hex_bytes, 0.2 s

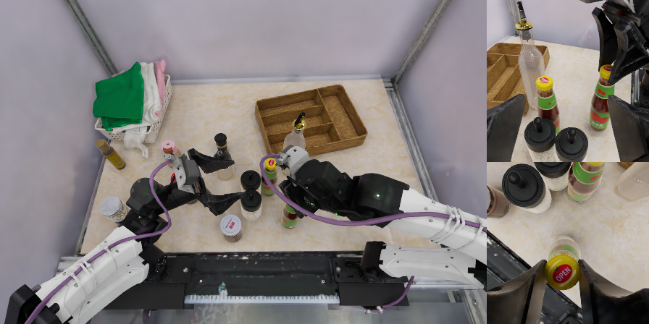R 108 658 260, -44 75 50, 74 -1 67, 32. L -44 596 289, 93 -17 33, 33 -1 -94, 88. Camera 860, -3 87 49, 100 4 0

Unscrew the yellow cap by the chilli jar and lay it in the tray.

8129DF70559A7CFA11D258BD7609519078ED8AE000
